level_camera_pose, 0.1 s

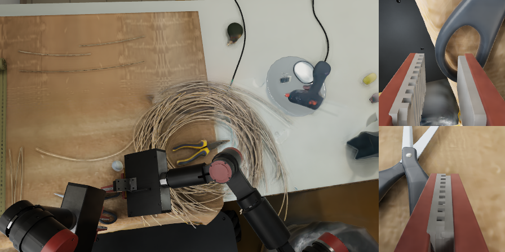R -85 753 46, -82 57 -10, -12 1 99, 0. L -91 757 -31, 28 96 -6, 17 1 99, 16. Camera 792, 14 95 27, 99 -15 0
R479688262418557490488501599000 L477689242528596494517501599016

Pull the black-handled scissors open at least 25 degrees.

R479687262418556490489501599000 L477688243529595495517500599015
